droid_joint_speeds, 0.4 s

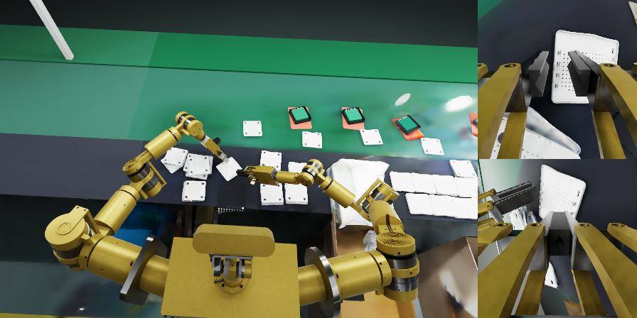R joints -52 62 43 -89 51 47 86, 499 2 51, 37 70 -61, -35 -51 -79, 0. L joints 15 90 -30 -32 -71 73 2, 585 87 33, 8 -42 -91, -69 -68 25, 24. Camera -155 -5 1277, 51 1 -86, 5 -100 2

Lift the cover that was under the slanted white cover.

[0.00, -0.01, -0.01, 0.01, 0.02, 0.00, -0.04, 1.00, 0.00, 0.00, 0.00, 0.00, 0.00, 0.00, 0.00, 0.74]
